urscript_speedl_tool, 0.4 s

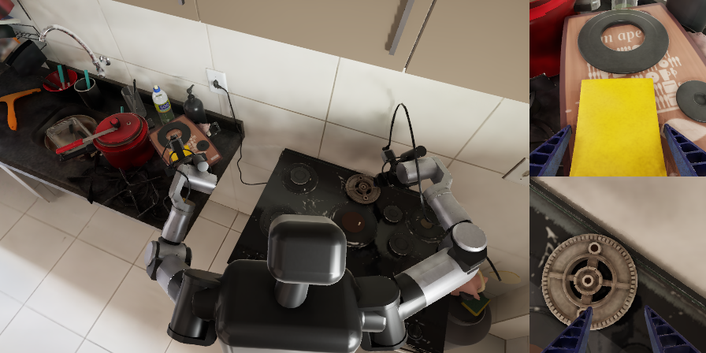R 448 1086 671, -11 88 46, 97 0 23, 52. L -331 1027 746, -37 56 74, 89 -2 46, 94. Camera 1162, -1 84 54, 100 1 0

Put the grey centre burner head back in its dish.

speedl(in_tool([0.000, 0.000, 0.000, 0.00, 0.00, 0.00]), a=5) # right
rq_move(128) # right
speedl(in_tool([0.073, 0.007, -0.050, -0.01, -0.01, -0.01]), a=5) # left
rq_move(22) # left
